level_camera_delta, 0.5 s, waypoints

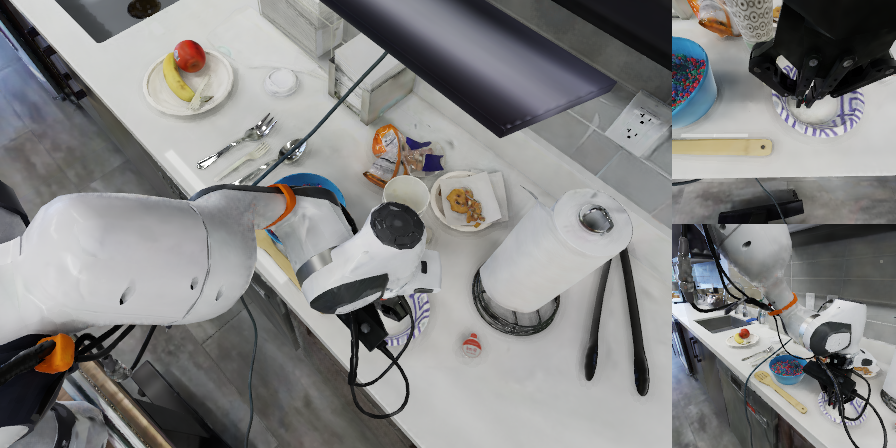R 77 845 256, 0 100 0, 66 0 -75, 14. Camera 876, 0 89 45, 100 0 0

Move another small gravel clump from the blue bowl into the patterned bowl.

R464436530500502500515
